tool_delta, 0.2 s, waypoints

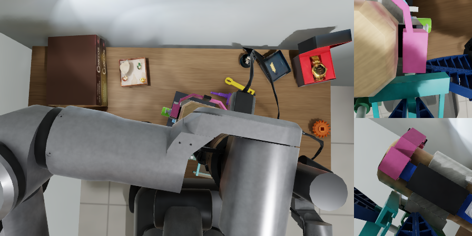R 92 580 -24, -85 -27 45, 3 83 55, 0. L 73 534 -39, -2 100 4, 98 2 -22, 8. Camera 858, -4 100 6, 100 4 0

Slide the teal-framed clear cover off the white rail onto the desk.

R499500498500499500500 L500494500501500500492
